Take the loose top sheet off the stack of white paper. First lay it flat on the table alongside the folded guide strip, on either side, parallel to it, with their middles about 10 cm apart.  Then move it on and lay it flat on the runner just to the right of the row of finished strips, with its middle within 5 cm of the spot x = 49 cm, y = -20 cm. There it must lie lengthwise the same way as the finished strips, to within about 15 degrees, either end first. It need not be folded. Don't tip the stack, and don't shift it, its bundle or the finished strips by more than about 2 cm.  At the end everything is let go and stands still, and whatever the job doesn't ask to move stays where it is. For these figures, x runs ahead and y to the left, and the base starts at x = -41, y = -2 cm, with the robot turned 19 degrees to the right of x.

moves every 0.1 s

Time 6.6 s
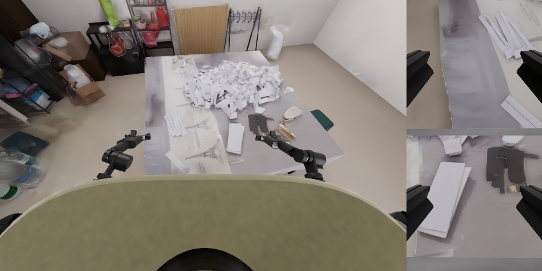C558 R603693377497568573600503502079e610636243 L402692378499567574600501501079e399636243 E500558

B502500506
R497500500 L501505497 B504500512
R497500500 L501505497 B506500517
R498499500 L500503497 B507500519
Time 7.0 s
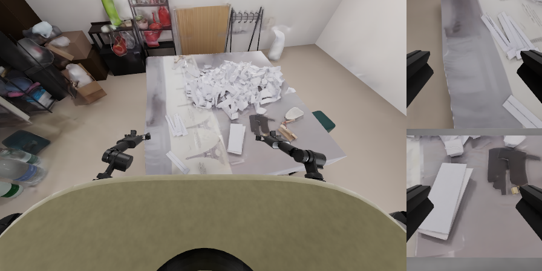C558 R604693377497568573600503502079e610636242 L402692378499567574600501501079e399636243 E500558

R498499501 L500503497 B507500520
L501503498 B507500521
L500502499 B508500521
B508500521
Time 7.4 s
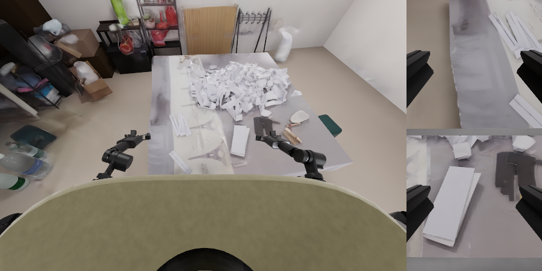C558 R601693372496568573600503503079e608636237 L400692372498567574600501502079e397636237 E500558

B508500521
B508500521
B508500522
B508500522
